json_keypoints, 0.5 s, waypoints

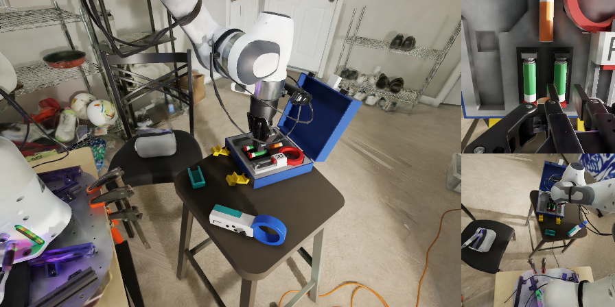R 589 -71 19, -1 0 -100, -14 -99 1, 22. Camera 223 -494 441, 41 65 -64, 86 -52 3
{"arm": {"points": [590.5, -70.6, 139.2, 592.2, -50.3, 19.0, 586.3, -91.9, 19.3]}}

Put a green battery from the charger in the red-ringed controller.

{"arm": {"points": [593.0, -70.2, 117.7, 596.2, -50.3, -2.4, 590.2, -91.7, -2.1]}}
